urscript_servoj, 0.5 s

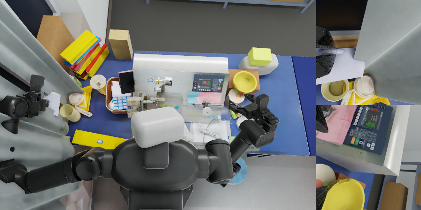R joints 3 -7 -47 -130 32 48 93, 374 -445 213, 75 31 -58, 37 -93 -1, 92. L joints 64 72 88 -116 103 89 32, 319 584 285, 38 30 -87, -4 -94 -34, 9. Camera -33 -6 1297, 32 0 -95, 0 -100 0
servoj([0.0602, -0.1298, -0.8220, -2.2636, 0.5530, 0.8447, 1.6283]) # right
rq_move(0) # right
servoj([1.1165, 1.2608, 1.5372, -2.0263, 1.7943, 1.5544, 0.5504]) # left
rq_move(231) # left

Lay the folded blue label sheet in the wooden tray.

servoj([1.3005, 1.2315, 1.5622, -2.0367, 1.3924, 1.3970, 0.1970]) # left
rq_move(255) # left
